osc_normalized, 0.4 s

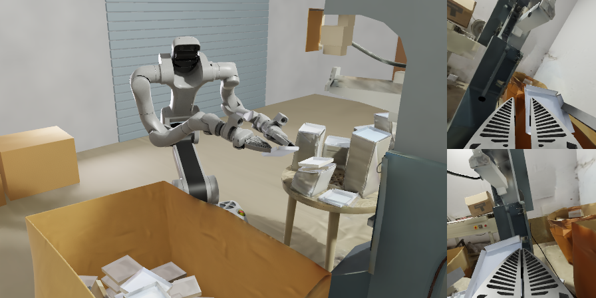R 532 216 288, 86 50 -12, 47 -86 -20, 1. L 464 344 267, 100 -1 -3, 0 -87 49, 29. Base. Camera 1901 -394 832, -90 28 -34, 29 96 0

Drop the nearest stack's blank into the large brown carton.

[0.083, -0.127, -0.005, -0.006, 0.015, 0.011, 1.00, -0.480, 0.463, 0.161, 0.009, 0.033, 0.080, 0.50, 0.000, 0.000, 0.000]
